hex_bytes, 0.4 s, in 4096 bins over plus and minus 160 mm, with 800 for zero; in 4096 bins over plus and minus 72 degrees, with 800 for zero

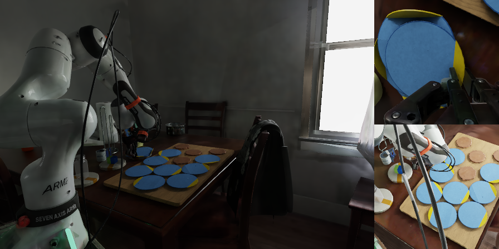R -297 408 1154, 4 89 45, -10 45 -89, 16. Camera 437, -1 21 98, 100 4 0

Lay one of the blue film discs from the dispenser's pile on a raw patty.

8097EF7FD80280E7F8D44
